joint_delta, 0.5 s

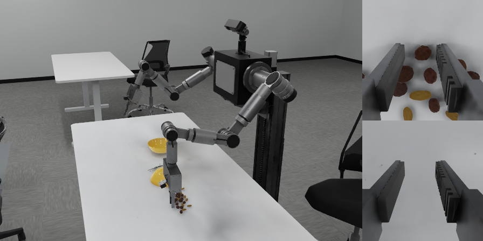R joints 145 -76 -89 -82 12 113 -3, 547 -388 153, 42 0 -91, -1 -100 0, 24. L joints -131 -88 98 -63 -7 104 0, 529 430 20, 0 0 -100, -11 -99 0, 25. Camera 940 1680 869, -32 -88 -34, -94 34 0

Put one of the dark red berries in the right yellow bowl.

R500500500500500500500501 L502500501504500494501499
